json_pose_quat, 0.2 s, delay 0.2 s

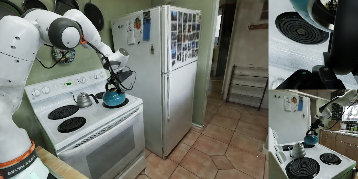R 705 128 517, 23 65 -73, -97 9 -23, 28. Camera -76 -599 837, 78 51 -36, 52 -85 -8
{"arm": {"position": [0.705, 0.128, 0.517], "rotation": [0.333, -0.654, 0.660, 0.159], "gripper": 0.028}}

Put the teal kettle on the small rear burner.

{"arm": {"position": [0.753, 0.231, 0.548], "rotation": [0.343, -0.586, 0.722, 0.134], "gripper": 0.000}}
